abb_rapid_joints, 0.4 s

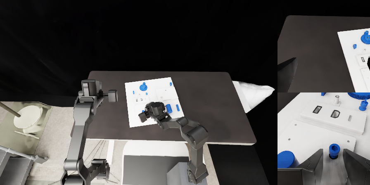R joints 32 113 48 31 0 0, 405 3 30, 70 43 -57, 53 -85 0, 24. L joints 1 69 74 -43 0 -1, 353 252 299, 78 0 -62, 2 -100 1, 86. Camera -95 24 945, 57 4 -82, 3 -100 -3
T_ROB_R: MoveAbsJ [32.2,113.3,47.7,31.1,0.1,0.4], vmax, fine, tool0;
T_ROB_R: g_MoveTo 24.0;
T_ROB_L: MoveAbsJ [0.6,69.4,74.2,-43.5,0.1,-0.8], vmax, fine, tool0;
T_ROB_L: g_MoveTo 85.7;

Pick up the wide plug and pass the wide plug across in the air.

T_ROB_R: MoveAbsJ [32.2,111.9,48.0,29.4,0.2,0.4], vmax, fine, tool0;
T_ROB_R: g_MoveTo 24.9;
T_ROB_L: MoveAbsJ [-1.4,70.5,75.4,-44.2,-1.5,-2.4], vmax, fine, tool0;
T_ROB_L: g_MoveTo 45.3;
